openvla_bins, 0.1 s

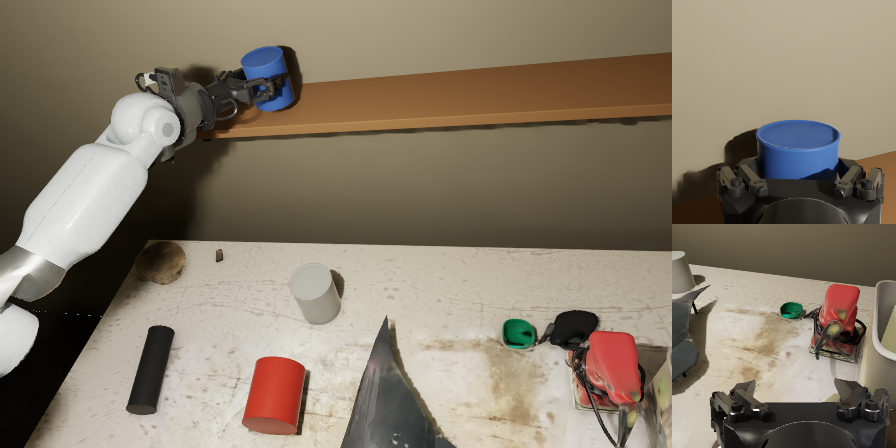R 409 391 559, -3 -17 98, 97 -25 -1, 89. L -131 -302 855, 58 -54 61, 81 31 -50, 84. Camera 894, -20 -66 -72

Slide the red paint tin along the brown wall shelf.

128 128 128 128 128 128 255 128 128 128 128 128 128 121
